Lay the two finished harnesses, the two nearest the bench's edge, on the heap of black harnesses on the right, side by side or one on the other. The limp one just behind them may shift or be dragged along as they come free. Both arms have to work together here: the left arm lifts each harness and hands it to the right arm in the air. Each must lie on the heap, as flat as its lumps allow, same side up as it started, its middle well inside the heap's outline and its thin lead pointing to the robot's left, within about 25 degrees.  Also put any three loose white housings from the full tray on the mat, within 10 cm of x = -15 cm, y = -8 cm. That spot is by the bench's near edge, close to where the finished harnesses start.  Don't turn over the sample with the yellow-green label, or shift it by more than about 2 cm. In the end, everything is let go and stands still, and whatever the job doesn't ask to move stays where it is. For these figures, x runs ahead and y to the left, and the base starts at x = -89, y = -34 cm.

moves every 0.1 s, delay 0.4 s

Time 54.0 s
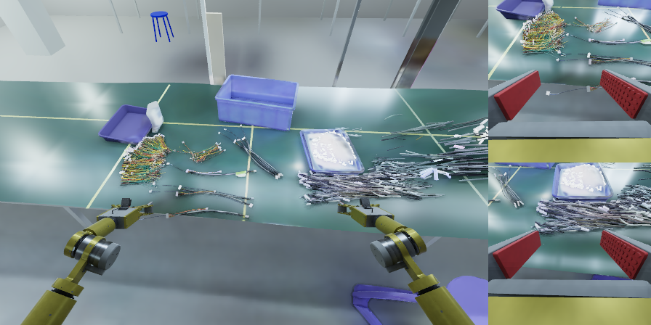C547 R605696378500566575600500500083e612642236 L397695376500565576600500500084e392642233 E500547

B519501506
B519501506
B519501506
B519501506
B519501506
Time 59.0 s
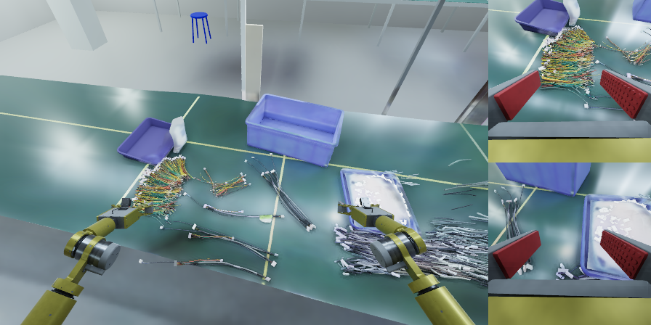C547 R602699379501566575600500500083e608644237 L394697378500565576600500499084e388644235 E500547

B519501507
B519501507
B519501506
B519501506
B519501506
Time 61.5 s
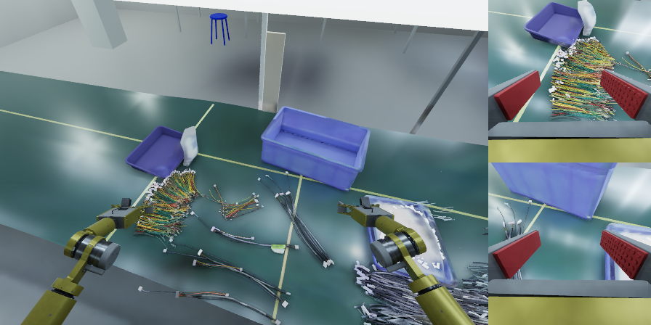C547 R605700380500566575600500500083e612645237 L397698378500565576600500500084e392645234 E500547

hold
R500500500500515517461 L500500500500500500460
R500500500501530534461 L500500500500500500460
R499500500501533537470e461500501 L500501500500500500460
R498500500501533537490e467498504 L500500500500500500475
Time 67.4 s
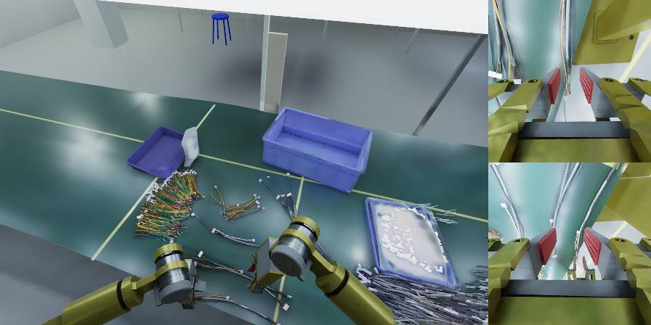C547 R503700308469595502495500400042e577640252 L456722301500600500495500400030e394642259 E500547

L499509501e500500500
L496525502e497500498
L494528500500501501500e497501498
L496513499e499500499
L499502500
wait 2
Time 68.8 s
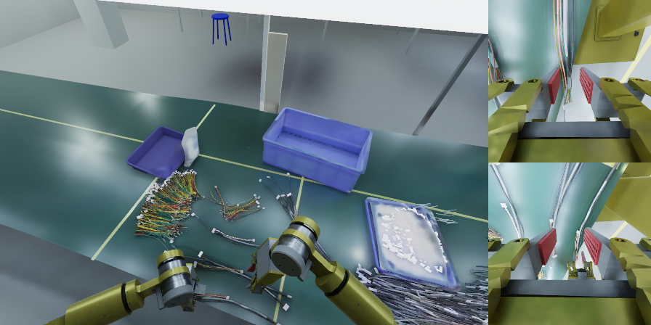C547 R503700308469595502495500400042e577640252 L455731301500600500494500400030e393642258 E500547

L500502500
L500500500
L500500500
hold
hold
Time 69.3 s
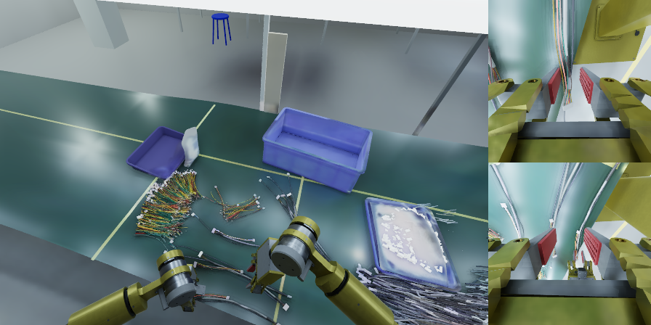C547 R503700308469595502495500400042e577640252 L454732301500600500494500400030e396643253 E500547

L500500500500500500489
L500499500500500500489
L500499499500500500472e506502493
L500500500500500500482e506502493
L501500499500499500491
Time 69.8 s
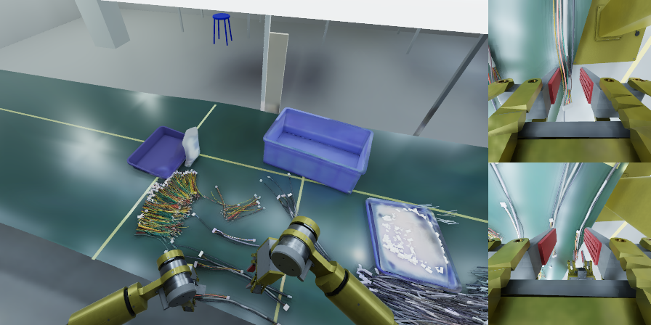C547 R503701310469595502496500400042e578641254 L455733303500600500495500400029e397644254 E500547

L500500500500500500491
L500500500500500500491
L500491500
L500483500
L518477505
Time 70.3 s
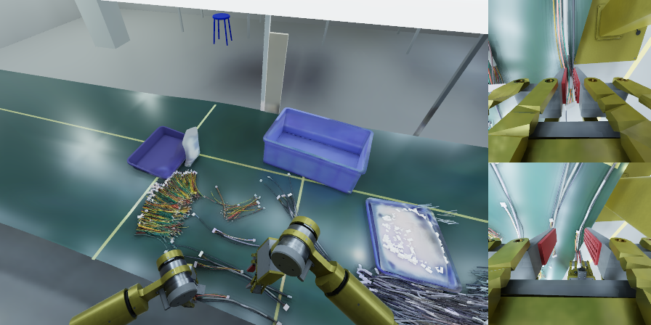C547 R503701310469595502496500400042e578641254 L455733303500600500495500400009e399645253 E500547

L536472509e538496510
L542470511e543493513
L544471510
L542471511
L542471511500499499491
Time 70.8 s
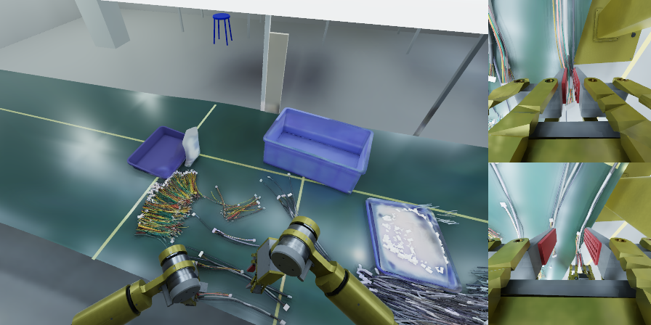C547 R503701310469595502496500400042e578641254 L460725304499600500495500400009e403644255 E500547

L524462507
L506453503
L502473502e501495512
L503494501e497498509
L498500501
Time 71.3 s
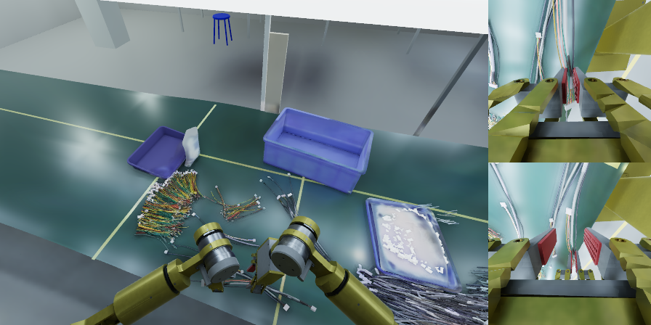C547 R504701310469595502496500400042e578641254 L480709309500600500496500400009e423639263 E500547

hold
hold
hold
R500500500500500500460
R500500500500500500460
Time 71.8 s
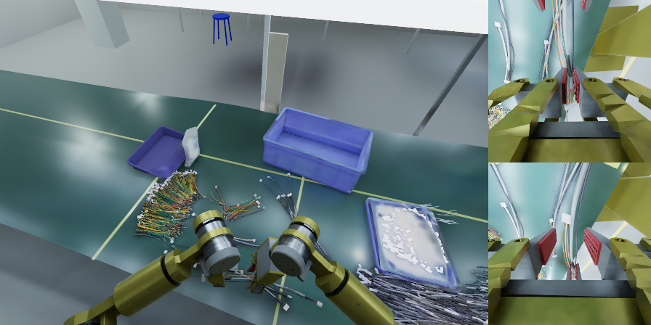C547 R503701310469595502496500400042e578641254 L482699309500600500496500400009e425637266 E500547

R500500500500500500470
R500500500500500499483
R500500500500500500483
R500500500500500500483
hold
hold
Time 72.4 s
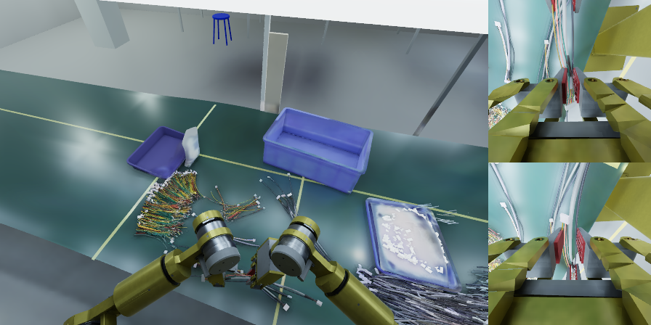C547 R503701310469595502496500400019e578641254 L481699309500600500496500400009e425637266 E500547

hold
hold
L500500500500500500517
L500500500500500500517
L500500500500500500515
L500501500500501500505
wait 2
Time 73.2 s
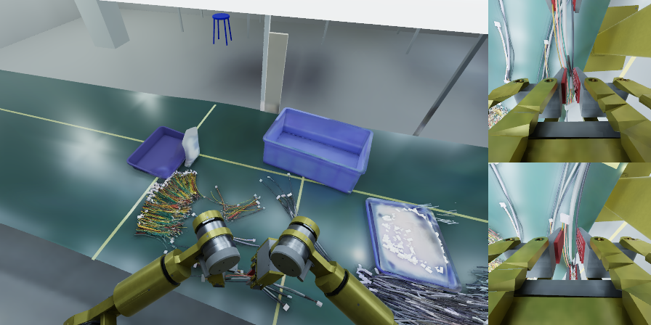C547 R503701310469595501496500400019e578641254 L481699309500600500496500400015e425637266 E500547

hold
L500486500
L500473500
L488470516
L474470530
L482483520e487493523
L497496506e491496513
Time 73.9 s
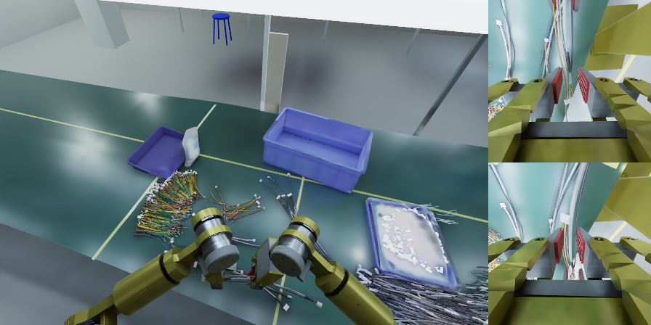C547 R503701310469595501495500400019e578641254 L480696309499600500496500400024e425636268 E500547

hold
hold
hold
hold
R507504500499499499490e504501500
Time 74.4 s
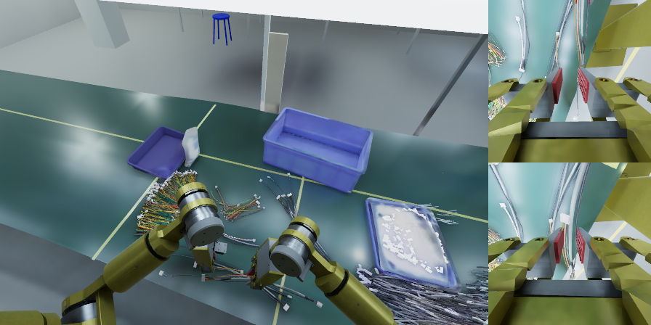C547 R503701310469595501495500400019e578642254 L474686317500600500495500400024e422633275 E500547

R529514499497497497490e513503501
R556525499494496495490e526505502
R580531499492495493490e536506504
R598529500491493493490e544504505
R608521500491493494490e550502506
R611510501492494496490e553499505
R609499503494495499490e553495505
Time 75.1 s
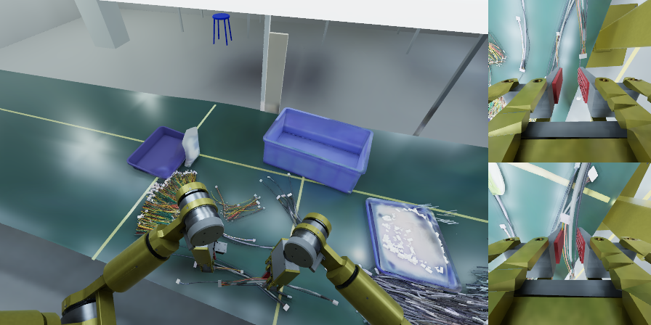C547 R521709309475597493501493400019e586643255 L474686317500600500495500400024e422633275 E500547

R600489504496496501490e550492504
R587482505498496502490e544490504
R571479506500497503490e536490503
R552482505501498502490e527491501
R530489503e516495500
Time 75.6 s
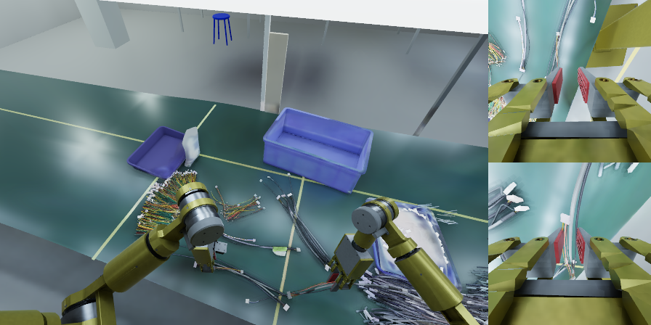C547 R578715309483596476515478403018e611642258 L474686317500600500495500400024e422633275 E500547

R511496501e506498499
hold
hold
hold
hold
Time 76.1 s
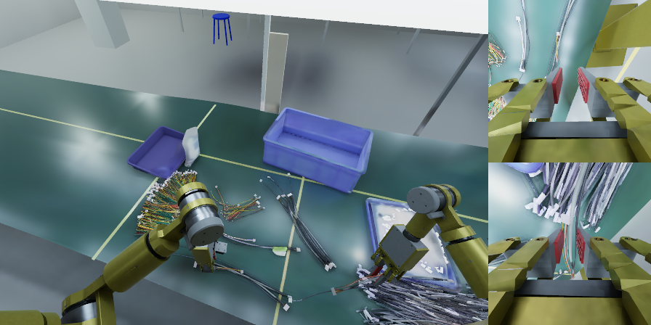C547 R606707311481595475520478404018e627638259 L474686317500600500495500400024e422633275 E500547

R506502500e503500498
R525507498500502501490e509498496
R548512495499504501490e516496493
R567515490499506500490e521493492
R581514486500508501490e525491489
R588512481501510502490e527488489
R590508477504511502490e527487488
R586503475507511502490e526486487
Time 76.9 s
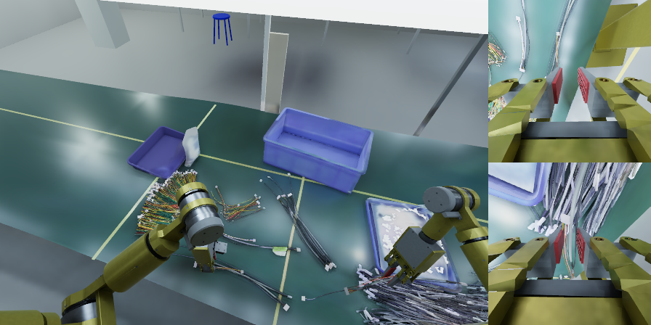C547 R621710310479595475517479404018e632636258 L474686317500600500495500400024e422633275 E500547

R578499474508510502490e524486488
R566497476509509501490e521486490
R553495482509508501490e516489491
R538495487508506501490e512491495
R521497492505503500490e506495496
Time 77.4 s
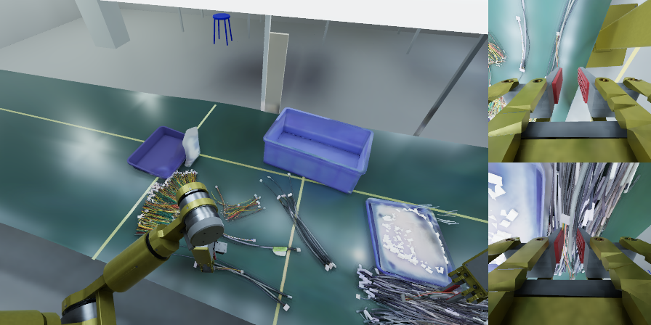C547 R667714299471595487502487401018e645630252 L474686317500600500495500400024e422633275 E500547

R508499497e502499498
hold
hold
hold
hold
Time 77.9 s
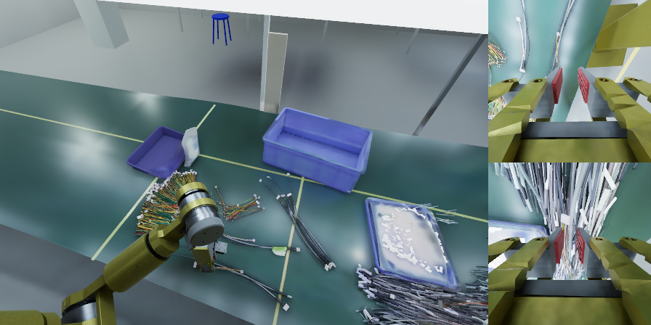C547 R688713292469595503492500400018e652625248 L474686317500600500495500400024e422633275 E500547

R500506500
R499512500
R499513501
R499514500
R500514500
R500513500
R500507500
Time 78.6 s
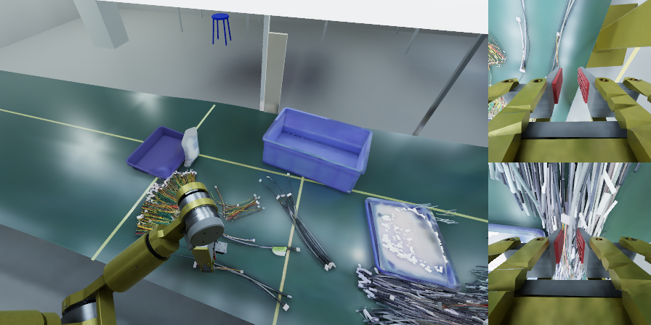C547 R689716291470595503492500400018e652624249 L474686317500600500495500400024e422633275 E500547

R499504500
R500504501
R500503500500501500514
R500501500500501500513
R500500500500500500512
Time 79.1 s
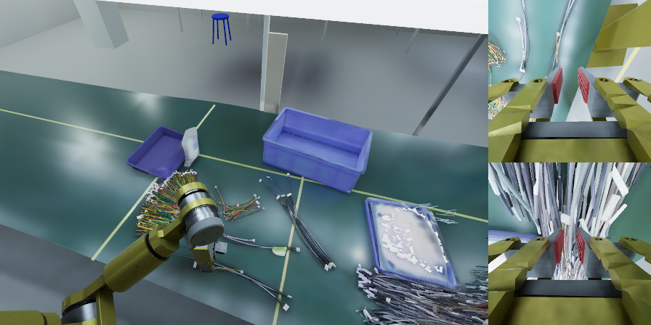C547 R689722291470595502492500400018e653624250 L474686317500600500495500400024e422633275 E500547

R500500500500500500505
hold
hold
hold
R500485500
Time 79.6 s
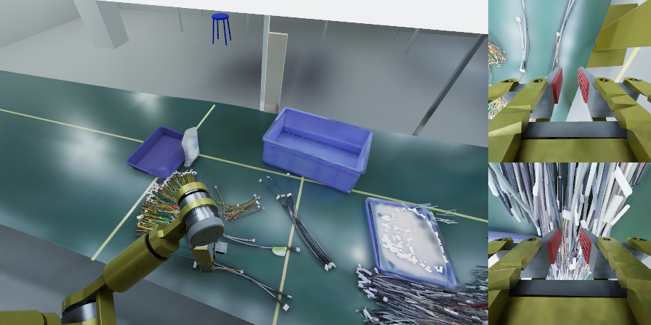C547 R689723291470595503491500400028e653624250 L474686317500600500495500400024e422633275 E500547

R500470500
R481468504499505494516
R462471506498511488516
R454473507498512487512
R452473506497512488500
R453473507498511488500
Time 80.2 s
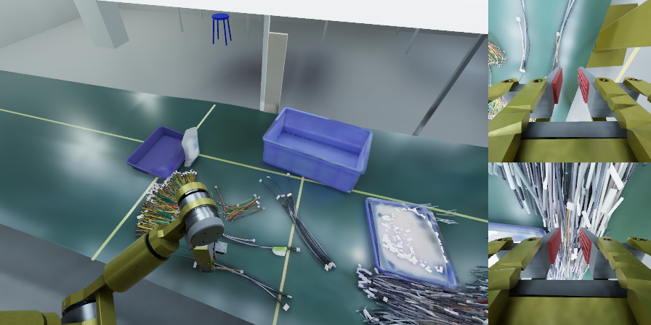C547 R687714292472596503489500401030e649626249 L474686317500600500495500400024e422633275 E500547

R453472507498512488500
R471485504499506493500
R491499503
R500501500
hold
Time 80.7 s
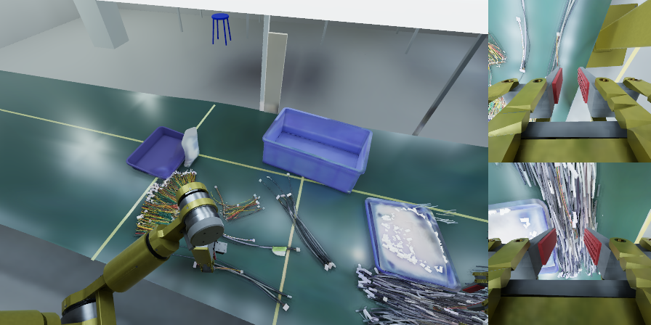C547 R664698295496600502465500406042e623641243 L474686317500600500495500400024e422633275 E500547

hold
R497501501e500500501
R491504504499500501500e498500502
R482508509498501502500e497501504
R473511513497501503500e495501505
R464513516497500503500e493501506
R456515518496500503500e490502507
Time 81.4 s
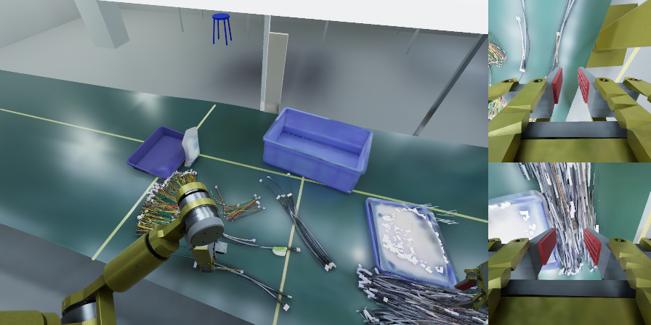C547 R658696296500600501463501407042e616642244 L474686317500600500495500400024e422633275 E500547

R449516519495500503500e488502509
R442515519496499502500e486502509
R435514518496499502500e484502509
R430513516495499502500e483501512
R427510515496499500500e481501512
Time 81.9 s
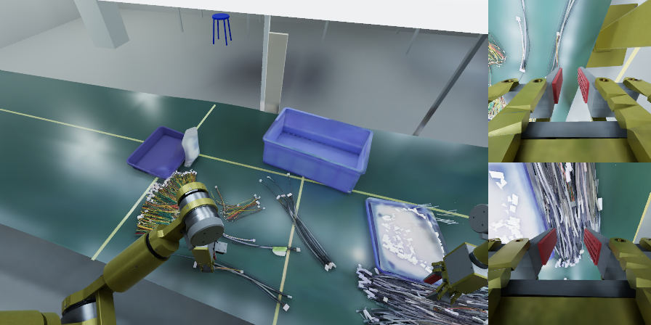C547 R639703303495600494461492408042e612643247 L474686317500600500495500400024e422633275 E500547

R424507513e480500511
R422504509498498499500e479499511
R423501506e478498513
R425498504501498498500e477498511
R427495501503498497500e477497509
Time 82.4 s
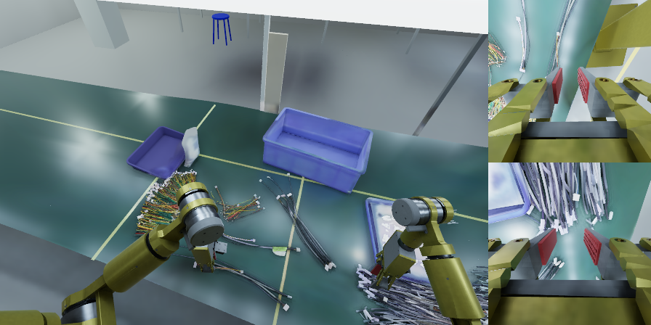C547 R602710312493599486461485409042e603644252 L474686317500600500495500400024e422633275 E500547

R430492498503498498500e478496509
R435490496504498498500e478496509
R441489496505499498500e479495507
R448489494505499499500e481495506
R455489494505499499500e484495505
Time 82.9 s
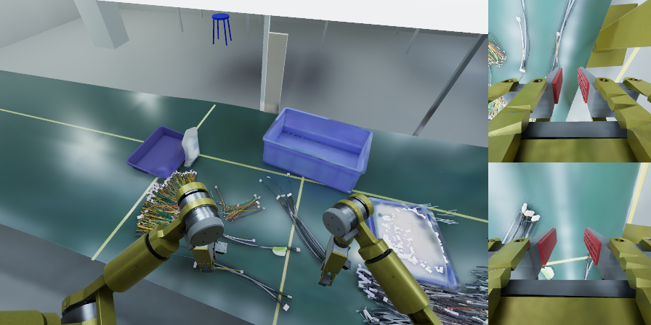C547 R561709314497599487462487409042e591643258 L474686317500600500495500400024e422633275 E500547

R462490495505500499500e486496505
R470491496504500500500e489496503
R479494496503499500500e492497502
R488497498e496499501
R496499499e498500500
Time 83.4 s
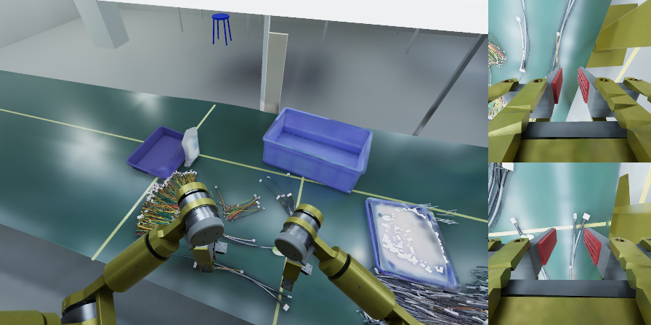C547 R533704311500600496462496408042e581640262 L474686317500600500495500400024e422633275 E500547

hold
hold
hold
hold
L499508503e498501500
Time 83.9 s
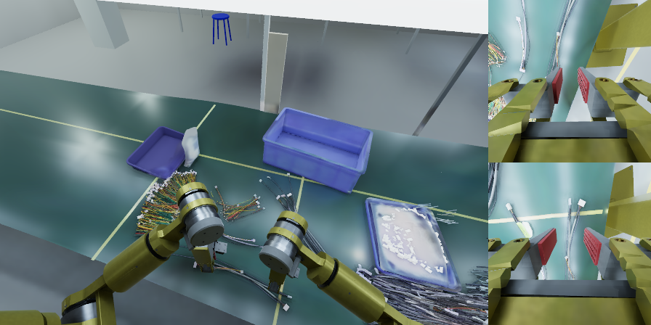C547 R525701309500600500462500407042e577639263 L474686317500600500495500400024e422633275 E500547

L495530511499502500500e491503499
L487554519499504500500e482506498
L477569523500505501500e477507497
L469572522500505501500e476507496
L467562517500504501500e480505496
L475539510e487503498
L489515503e495501499
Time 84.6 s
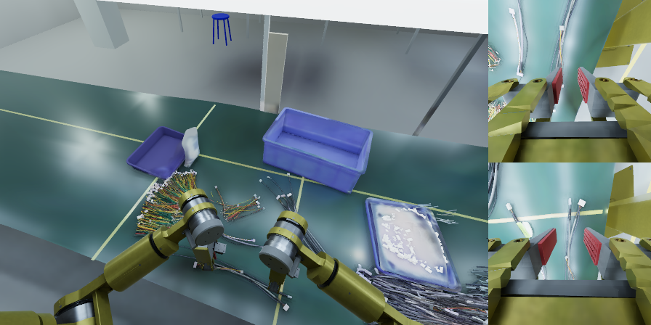C547 R525701309500600500462500407042e577639263 L472703323501600500491500400024e417635275 E500547

L497502500
hold
hold
hold
L500508500e500500500
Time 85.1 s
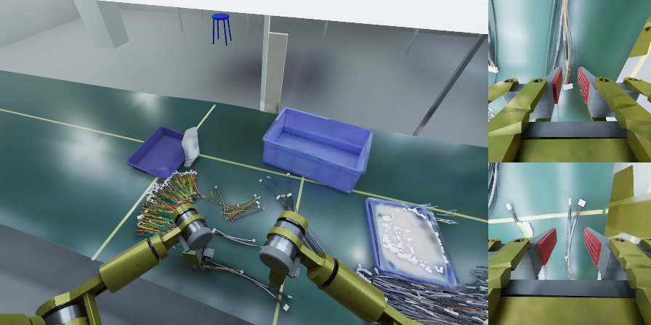C547 R525701309500600500462500407042e577639263 L460725329500600500486500401024e410637273 E500547

L499522500e500500500
L497524500e500500500
L497512499e500500500
L499502500
hold
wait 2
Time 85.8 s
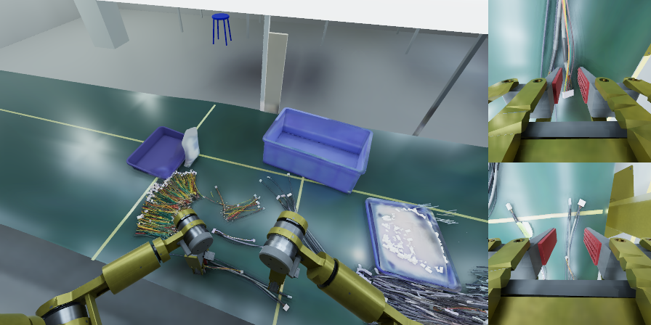C547 R525701309500600500462500407042e577639263 L460732330500600500486500401024e410637273 E500547

L500501500
L500502500
L500502500
L500503500e494498506
L500503500e493497507
L499502501
L500500500
hold
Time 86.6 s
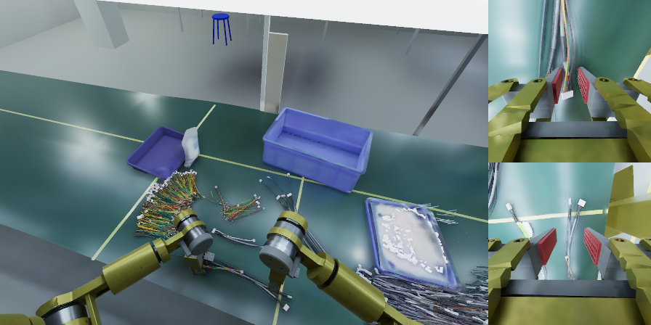C547 R525701309500600500462500407042e577639263 L460733329500600500486500401024e410637273 E500547

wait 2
L500500500500500500493
L500500500500500500493
L500500500500500500476
L500500500500500500481
L500500500500500500492
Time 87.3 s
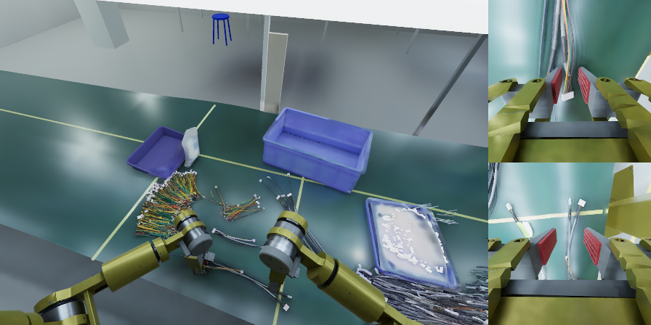C547 R525701309500600500462500407042e577639263 L460733329500600500486500401025e408636275 E500547

L500500500500500500494
L500500500500500500494
L500500500500500500494
L499499494
L498499488
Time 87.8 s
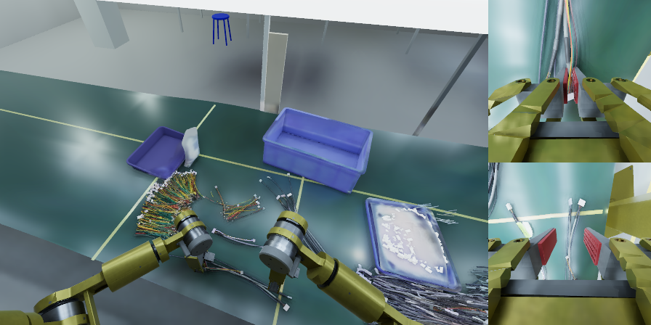C547 R525701309500600500462500407042e577639263 L460733330500600500486500401007e408636275 E500547

L498500486
L498500486
L498499486500501500494
L499499492
L504478491500493500494
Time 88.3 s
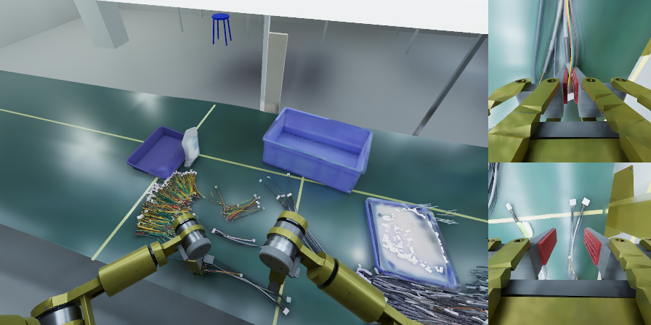C547 R525701309500600500462500407042e577639263 L460733326500600500486500401007e407637273 E500547

L508455485500485500494
L511450483500483499494
L511450483500484499494
L507451490500492499494
L503452498
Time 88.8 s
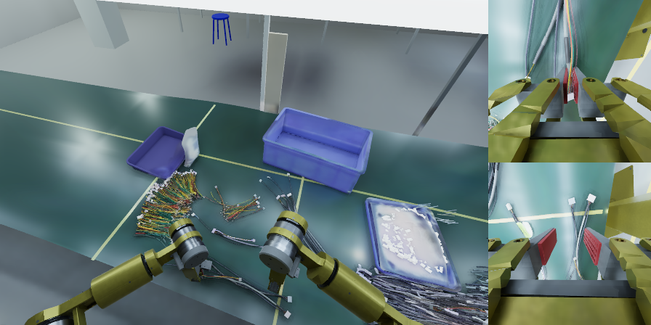C547 R525701309500600500462500407042e577639263 L459725320499600500493500400007e406640268 E500547

L502473502
L502494502e497498505
Le496499504
hold
hold
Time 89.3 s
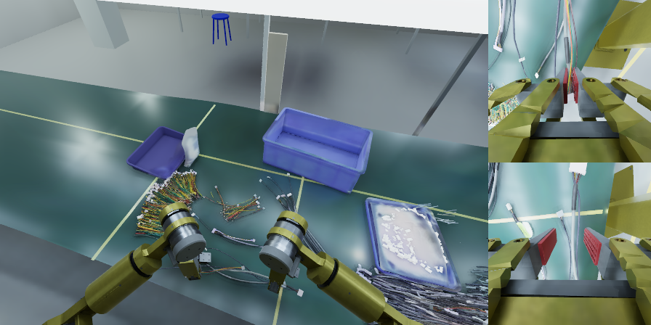C547 R525701309500600500462500407042e577639263 L463699315500600500510500401007e412640266 E500547

hold
R500500500500500500460
R500500500500500500460
R500500500500500500470
R500500500500500500489
